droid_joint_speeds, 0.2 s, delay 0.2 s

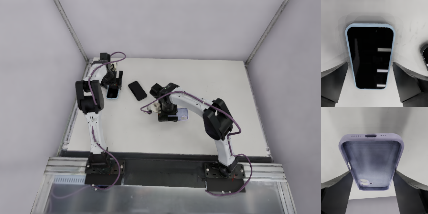R joints 48 119 98 -67 5 -45, 282 -45 77, 9 -2 -100, 100 5 9, 75. L joints 4 135 112 -46 3 4, 500 343 23, 32 -1 -95, 0 -100 1, 89. Camera -168 14 949, 49 2 -87, 3 -100 0

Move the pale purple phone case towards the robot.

[0.03, 0.04, 0.06, -0.01, -0.02, -0.15, 0.31, 0.00, -0.06, 0.00, 0.00, 0.01, 0.00, 0.00]
